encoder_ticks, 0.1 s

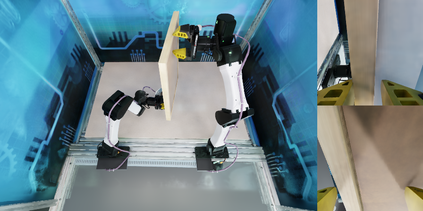R joints 15 104 139 -44 -68 88, 326 -55 558, 11 99 -5, -12 -4 -99, 71. L joints -32 120 46 85 68 -102, 267 -45 164, -18 -98 6, 4 5 100, 27. Camera -184 0 955, 49 2 -87, 1 -100 -2
2214,3227,3630,1549,1269,3054,71,1687,3413,2574,3013,2824,883,27

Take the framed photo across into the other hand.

2213,3212,3629,1597,1274,3058,71,1687,3417,2565,3066,2841,900,0
